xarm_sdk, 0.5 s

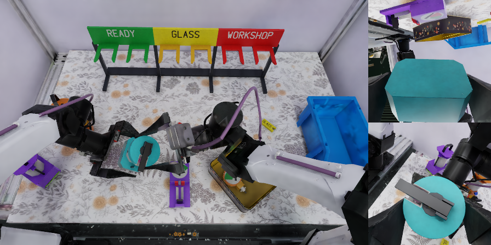R 211 98 232, -27 96 2, 89 24 39, 70. L 237 137 133, -6 -73 -68, 96 -23 15, 98. Camera 14 7 708, 50 0 -87, 1 -100 1
right.set_servo_cartesian([210.6, 97.7, 232.4, 87.0, -67.2, -161.6])
right.set_gripper_position(601)
left.set_servo_cartesian([236.7, 137.4, 133.3, 167.4, 45.5, 67.5])
left.set_gripper_position(845)

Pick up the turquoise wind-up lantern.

right.set_servo_cartesian([210.7, 97.7, 232.4, 87.0, -67.1, -161.6])
right.set_gripper_position(254)
left.set_servo_cartesian([236.7, 137.3, 135.3, 166.7, 45.3, 67.0])
left.set_gripper_position(809)
